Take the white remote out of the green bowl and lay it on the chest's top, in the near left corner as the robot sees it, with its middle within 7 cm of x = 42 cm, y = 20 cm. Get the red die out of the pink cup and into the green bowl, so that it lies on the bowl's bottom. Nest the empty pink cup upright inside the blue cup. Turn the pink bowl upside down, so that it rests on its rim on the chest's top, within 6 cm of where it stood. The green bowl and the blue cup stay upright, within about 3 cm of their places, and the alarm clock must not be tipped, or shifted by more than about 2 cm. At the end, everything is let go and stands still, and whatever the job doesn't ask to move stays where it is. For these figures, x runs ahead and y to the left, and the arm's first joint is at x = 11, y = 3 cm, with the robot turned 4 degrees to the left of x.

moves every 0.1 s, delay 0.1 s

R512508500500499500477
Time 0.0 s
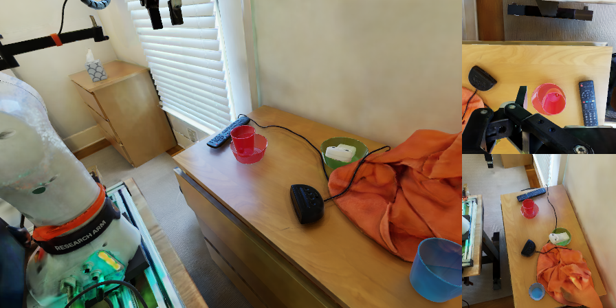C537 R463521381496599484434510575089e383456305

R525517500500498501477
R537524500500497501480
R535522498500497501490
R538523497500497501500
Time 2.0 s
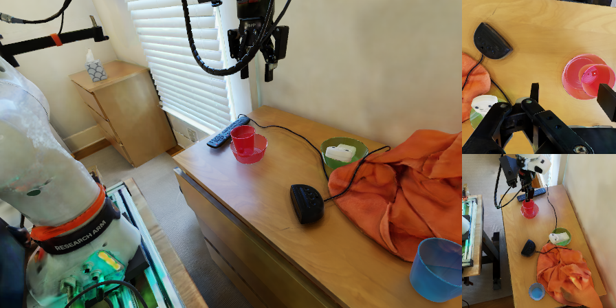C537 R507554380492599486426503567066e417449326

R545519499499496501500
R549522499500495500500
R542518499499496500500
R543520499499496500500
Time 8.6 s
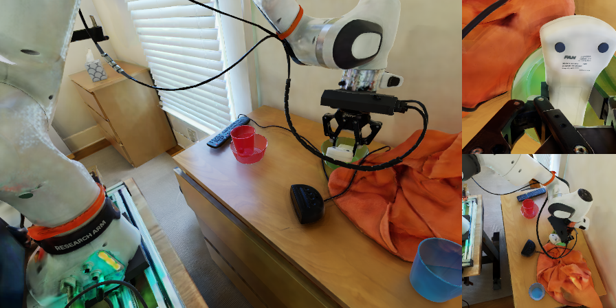C537 R561611379489598486419499558047e472482350

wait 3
R497478498501498500490
R494456496502496500490
R482438495503491500490
R468425494504488501490
R452433495504486502490
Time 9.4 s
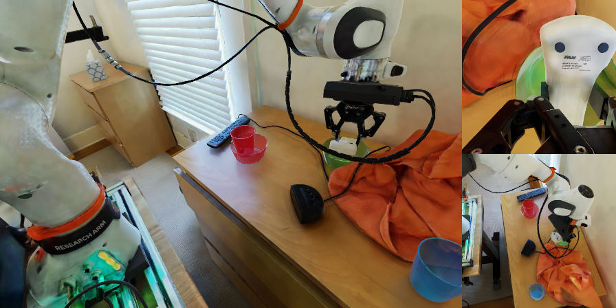C537 R561601380492599488415499553047e468477348

R442447497504485502490
R437461497504485503490
R450476496503489502490
R453481497504489501490
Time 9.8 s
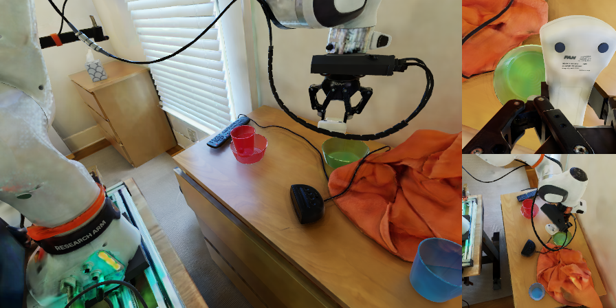C537 R548588382492599491408496540047e458466343

R453483498505488501490
R449483500506487501490
R459484499504490500490
R457483499504489499490
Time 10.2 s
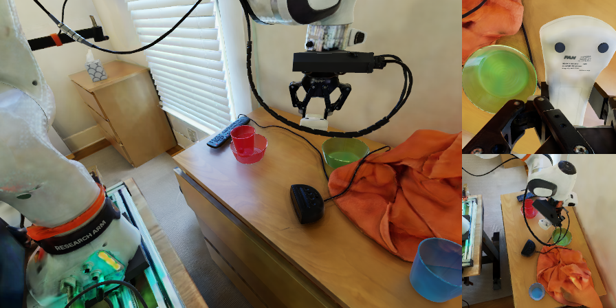C537 R537586384491599495405493529047e450460341

R455482500505488499490
R449482502506486500490
R459484499505490500490
R458484499505489499490
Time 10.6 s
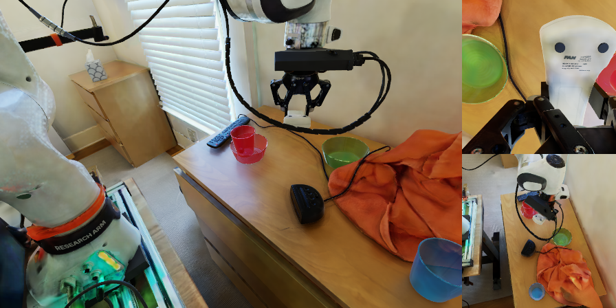C537 R525583387491600498402492517047e441456338

R455486500505488499490
R449487502506486499490
R459488500505489499490
R458489501505488499490
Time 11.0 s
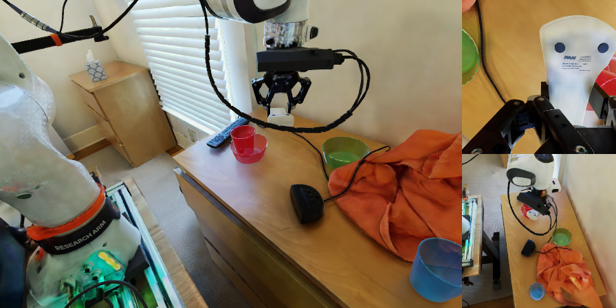C537 R514581389491600502401491505047e433452335

R455490501505487499490
R450491503506485499490
R460492501505489499490
R458493501505488499490
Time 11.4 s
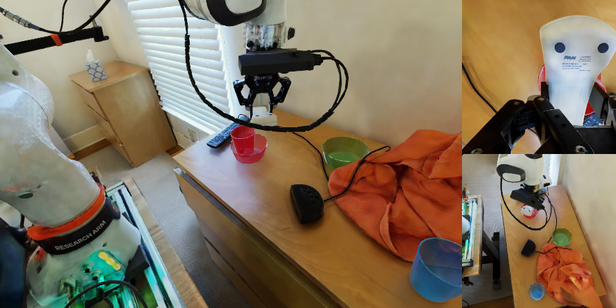C537 R503580391490599505401490491047e425450333

R456494501506487499490
R451496503507485499490
R461496501506489498490
R460497501506488498490
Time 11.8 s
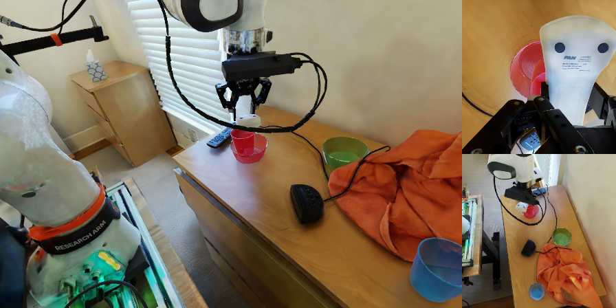C537 R491581393489599509403491479047e418449330

R458498502506487498490
R452500503507485499490
R463499502506489499490
R461500502506488499490
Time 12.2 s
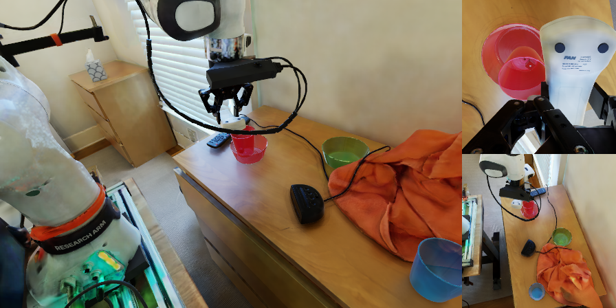C537 R480582394487598512406492466047e412449327

R459501502507487499490
R453503504507485499490
R464501502506488499490
R465507502506489498490
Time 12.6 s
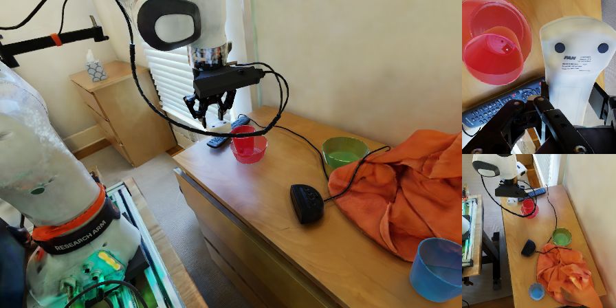C537 R468585396485598515412494454047e409448324

R466513502506489499490
R461520503506487499490
R470515501505490499490
R476522501504492499490
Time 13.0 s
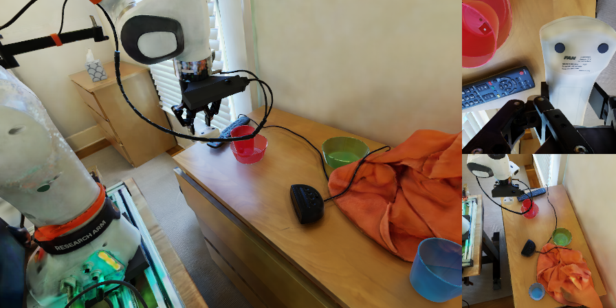C537 R459590397484597518417497444047e408449323

R481530502504494500490
R482539503503494500490
R487533502501495501490
R491535501500496501490
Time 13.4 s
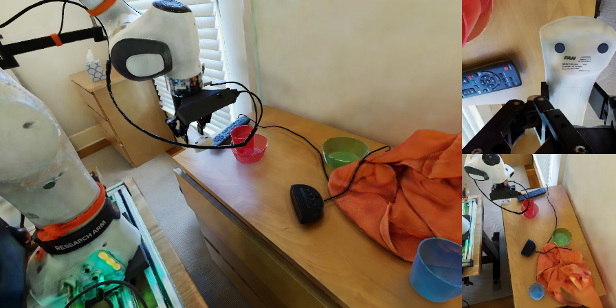C537 R453598398484597520420499440047e412449328

R494532502501497501490
R496531505502497501490
R497528506501497501490
R500520507
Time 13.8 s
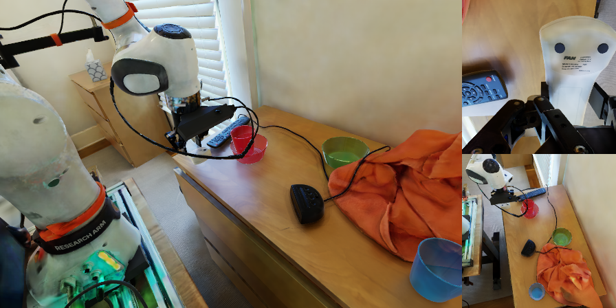C537 R450607396483596520421499438047e418450336

R502517508
R502514508
R502513507
R502512507
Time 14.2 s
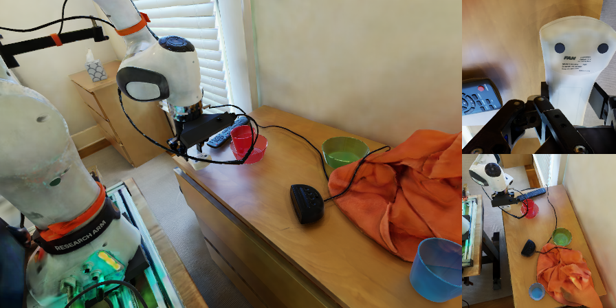C537 R450612397482596520422499438047e422452342

R502512506
R501511507501498499490
R501511507
R501509507
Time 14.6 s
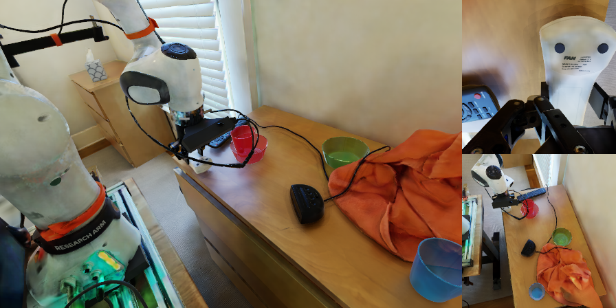C537 R450615397482596520422499437047e424453346

R501506507
R501503507
R500500500500500500490
hold
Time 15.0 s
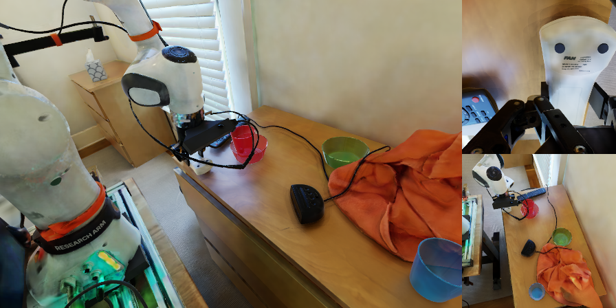C537 R450616397482596520423499437047e425454348

hold
hold
R500500500500500500540
R500500500500500500540
R500500500500500500540
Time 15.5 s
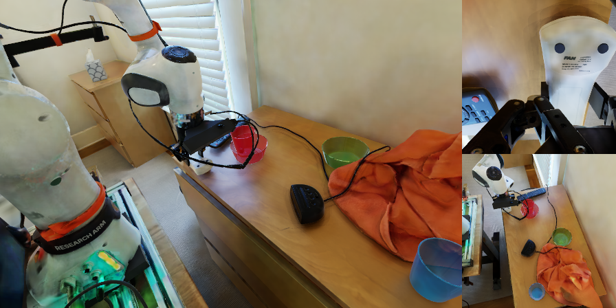C537 R450616397482596520423499437055e425454348

R500500500500500500534
R500500500500500500524
R500500500500500500516
R500500500500500500506
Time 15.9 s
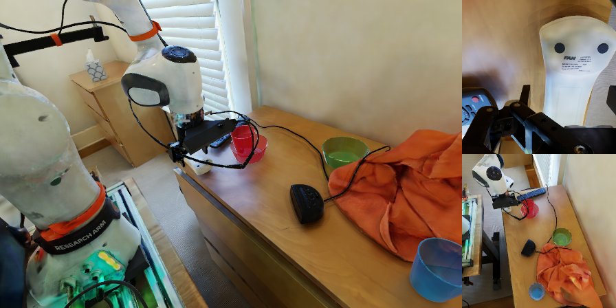C537 R450616397482596520423499437089e425454348

hold
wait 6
R502477498496500497500
R505455497492501494500
R509439500487501490500e451481429
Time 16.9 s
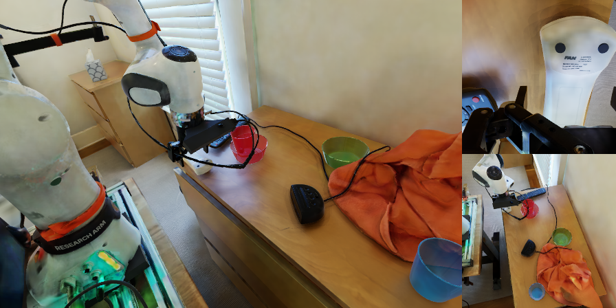C537 R451615397483597516423497436089e423453345

R511427501483502486500e440482425
R512432502480503483500e444486440
R516441501476504480500e454492461
R522452502473505477500e469497484
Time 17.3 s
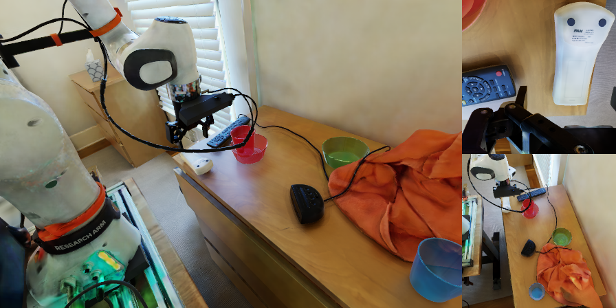C537 R453600401492600503423496436089e416450336

R526462506473505477500
R528472511475505479500
R528479514476505481500
R529486516476504482500
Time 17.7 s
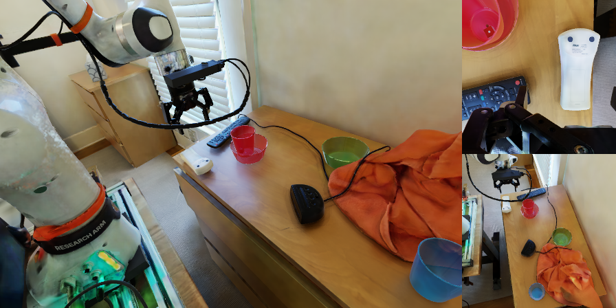C537 R459590402514596478421498439089e413450335

R529492518477504483500
R530497520477504484500
R532500520477504484500
R534503520477504483500
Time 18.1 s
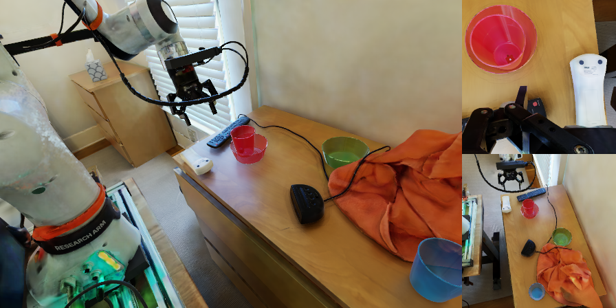C537 R466587405529585456419497441089e423453346

R534506521477504482500
R532507520479504483500
R530508519481503484500
R528507516484503486500
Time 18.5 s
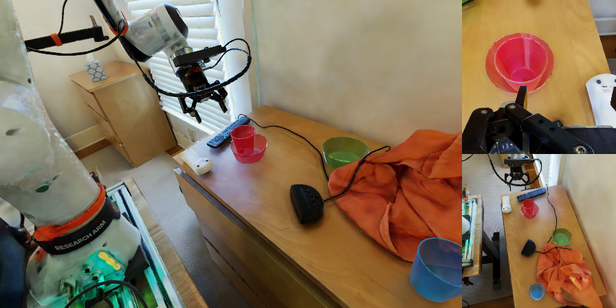C537 R474589409538569439417496444089e436462359

R523503513488502489500
R520500511490502489500
R519497510491501490500
R518495509492501489500
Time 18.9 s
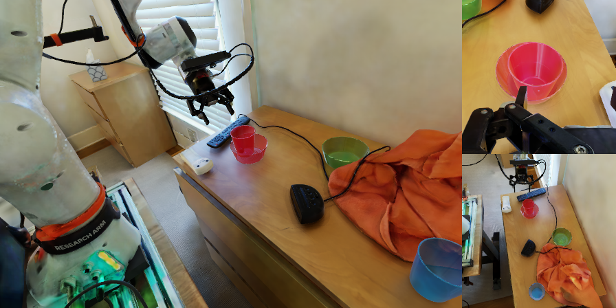C537 R478592410541560431416495446089e441470369

R517495509492501490500
R517496509492500490500
R517496509492500490500
R514496508493500490500
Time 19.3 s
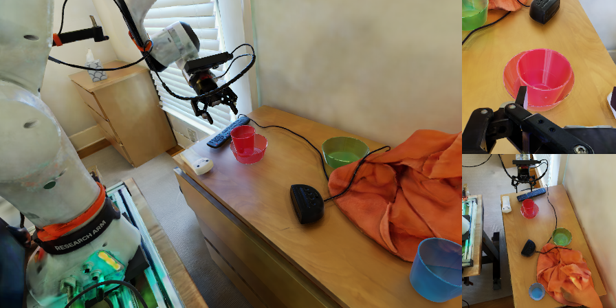C537 R481592411543553427416495446089e443474373

R511495507495500492500
R509494506497500493500
R509492505498500494500
R509491504499500494500
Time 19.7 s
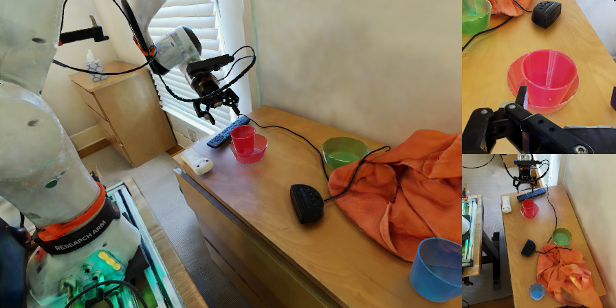C537 R482593412544550425415495447089e444477376

R508491503499500494500
R506493503499499495500
R503497502499499497500
hold
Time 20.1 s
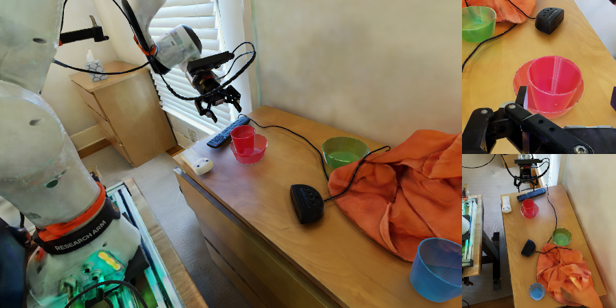C537 R484591413547547425415499447089e443478376

hold
hold
hold
hold
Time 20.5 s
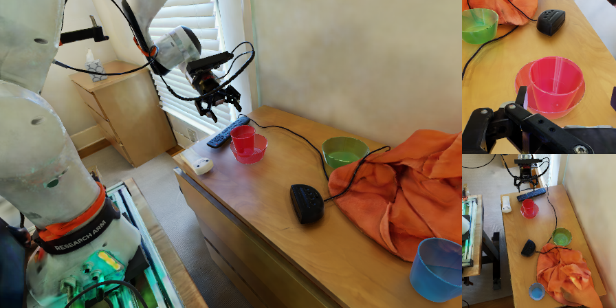C537 R485591413547546425415499447089e443478377

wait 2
R508509492
R514517485
R519524479
R517526479
R514523479
R510517482
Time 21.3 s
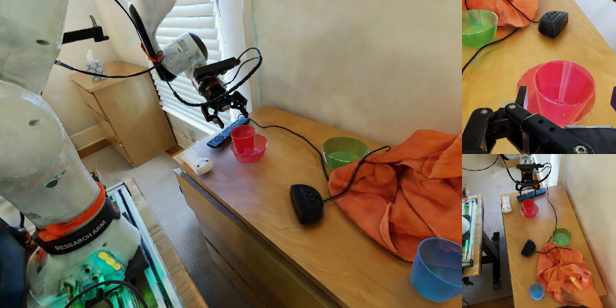C537 R490596407547545424415499447089e446480377

R508512484
R506509486
R505508487503499501500
R504507488503499501500
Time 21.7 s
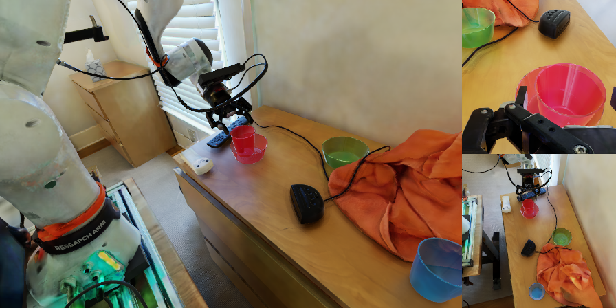C537 R493599404546544423415498448089e447480376

R504506488503499501500
R504505489503499501500
R504505489503499501500
R502504491503499501500
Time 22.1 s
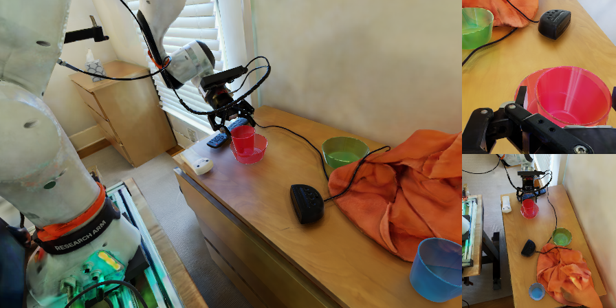C537 R494600402546544423415498448089e448480376

R501503493503499501500
R499502495503499501500
R499501496503498501500
R499501496503498501500
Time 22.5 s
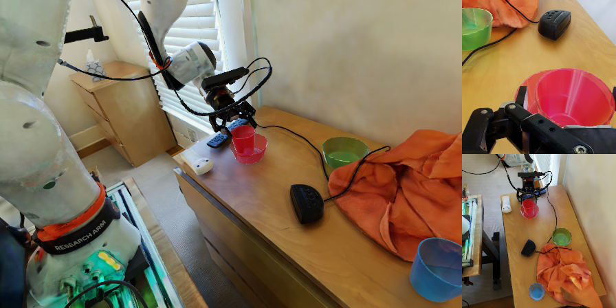C537 R495601401546544423415498448089e448480375

R499501496504498501500
R499500495503499500500
R500498496
R500497497
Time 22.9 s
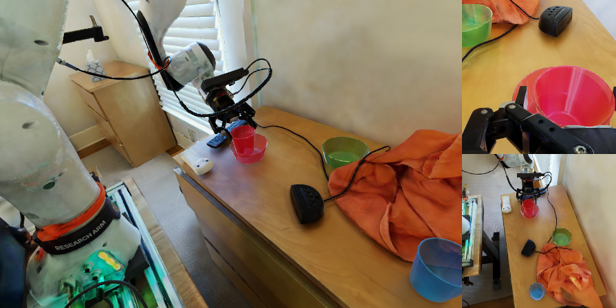C537 R494601400547546425415499447089e448479374

R500498499
hold
hold
R500502501
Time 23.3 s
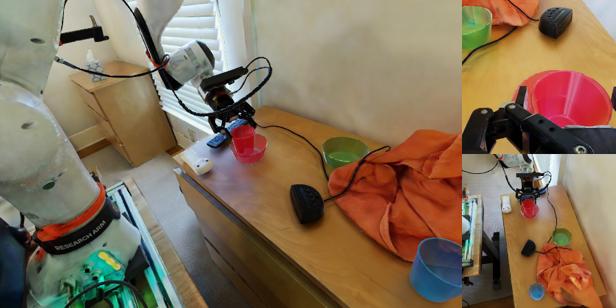C537 R494600399547547425415500447089e448477373

R500502501
R500502502
R500502502
R500502502
R500502502
R500502502
R500502502500500501460
R500502502500500501460
R500502501500500500460
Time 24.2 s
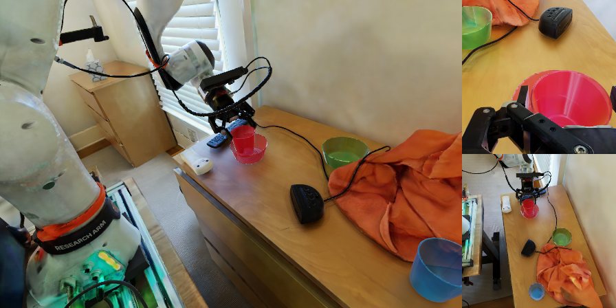C537 R494601400547547425415500447077e448477373

R500501501500500500460
R500501501500500500460
R500501501500500500460
hold
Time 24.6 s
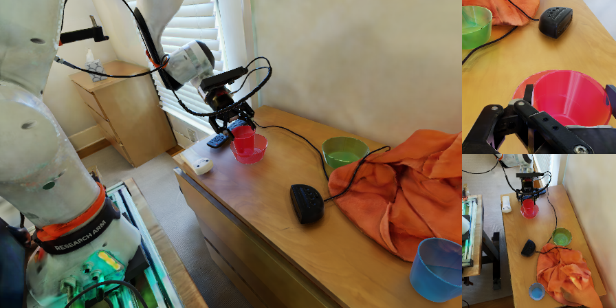C537 R494601400547547425415500447077e447477373

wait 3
R500479501502502499490
R500456501504505498490
R508445497508510496490
R514438491511515494490
R522450484514518493490
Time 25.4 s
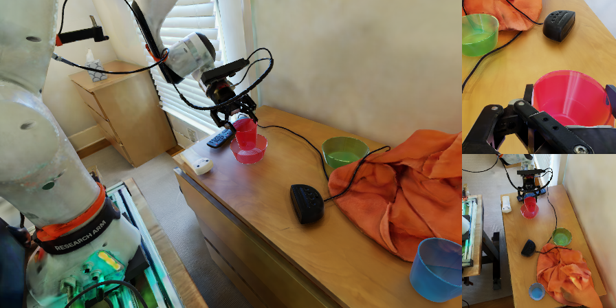C537 R498592402546550426413507451077e447474370

R527466480515520492490
R529482479516521492490
R530492480517521492490
R530495482518522492490
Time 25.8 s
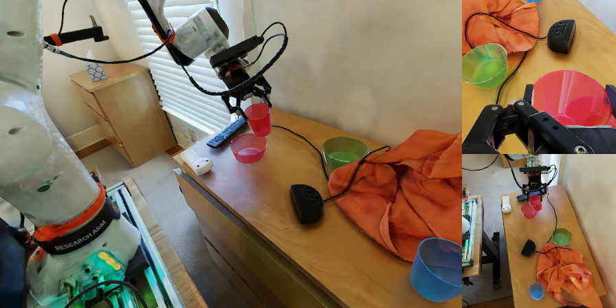C537 R510585398538557427407522469077e447469363

R530493485518521492490
R530491486519521492490
R530490487519521492490
R529491488519521492490
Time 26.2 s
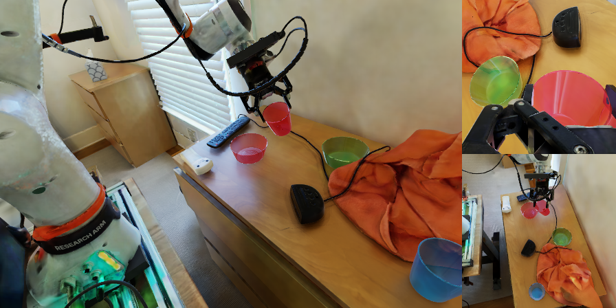C537 R522585394530566431406535492077e450468359

R528492488519521492490
R527494489519521492490
R526496489518521492490
R526497490518521491490
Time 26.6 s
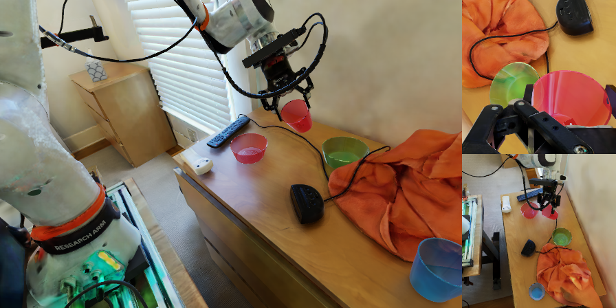C537 R533585390524575438411543517077e453467355

R525499491518521491490
R525501492519520491490
R524502492519520492490
R524504492519520492490
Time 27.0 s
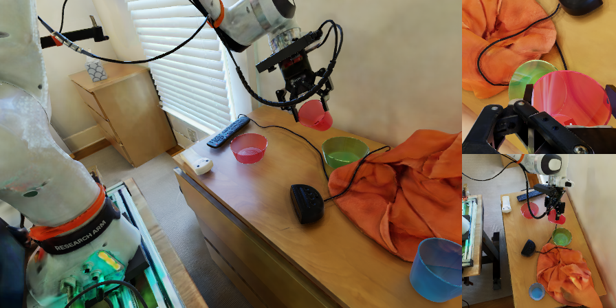C537 R543587388522582448422547541077e455467352

R523505492519521492490
R523507493519521492490
R523509494518521492490
R523511494518520492490
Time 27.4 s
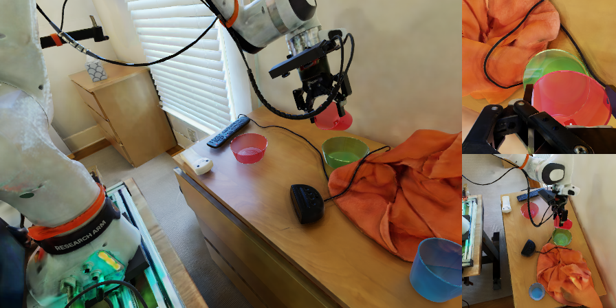C537 R553589385522588459437545563077e458468348

R524512494518520492490
R524512494519520492490
R524511493519521492490
R523511493518521491490
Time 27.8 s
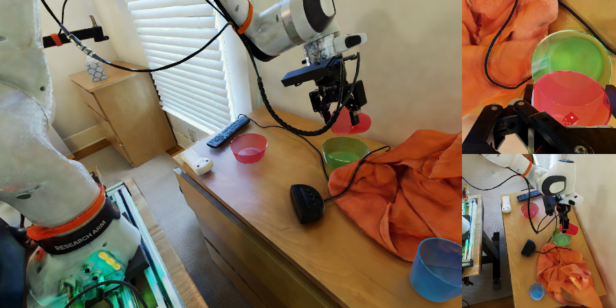C537 R562594383524592470454538580077e461470346

R521510493517521490490
R515510494515520488490
R509510495513520487490
R502509495510520485490
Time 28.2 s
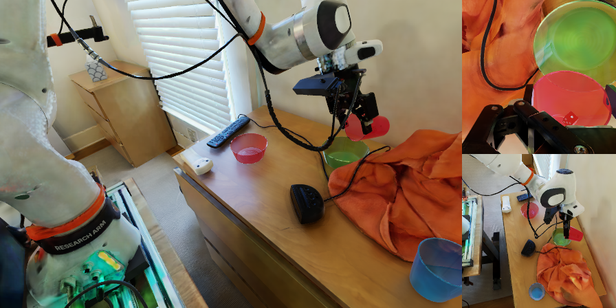C537 R569598381531593480476528593077e464472346

R496508495507520483490
R492507495505519482490
R490506495505519481490
R490505495504518481490
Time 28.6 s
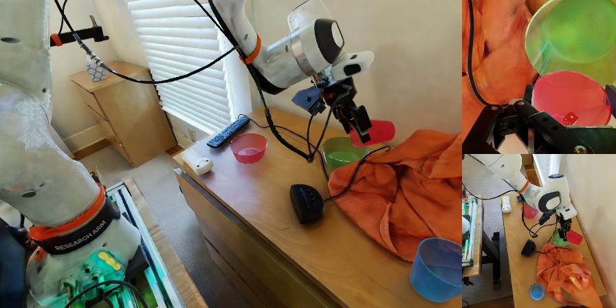C537 R569602380543587477499526597077e463473351

R491504494503517481490
R493501495502513486490
R494500495499508484490
R495499494496505482490
